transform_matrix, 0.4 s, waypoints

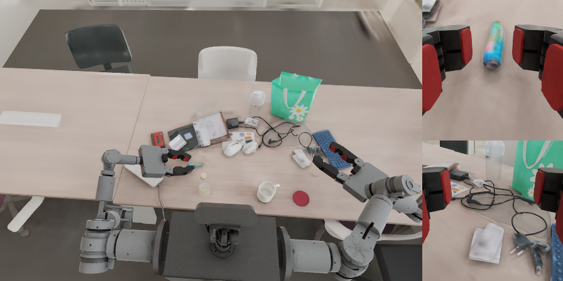R 550 -522 194, 76 63 -18, 64 -77 4, 106. L 529 190 40, 26 -80 -53, -95 -30 -1, 59. Camera -147 21 1364, 53 3 -84, 6 -100 0
right matrix: 0.116 0.641 0.759 0.550 0.143 -0.767 0.626 -0.522 0.983 0.036 -0.181 0.194; gripper: 0.106
left matrix: 0.157 -0.953 0.260 0.529 -0.511 -0.303 -0.804 0.190 0.845 -0.007 -0.534 0.040; gripper: 0.059

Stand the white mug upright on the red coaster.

right matrix: 0.119 0.640 0.759 0.551 0.142 -0.768 0.625 -0.521 0.983 0.033 -0.183 0.191
left matrix: 0.157 -0.953 0.260 0.530 -0.511 -0.303 -0.805 0.186 0.845 -0.006 -0.534 0.030; gripper: 0.064
